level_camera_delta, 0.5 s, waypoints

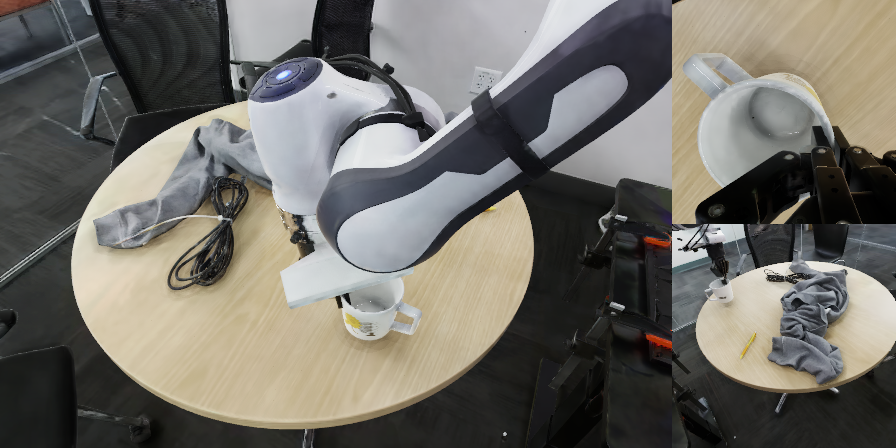R 7 509 361, 15 99 3, -96 16 -23, 8. Camera 604, 0 71 71, 100 0 0

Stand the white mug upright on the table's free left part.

R501520500500500500492
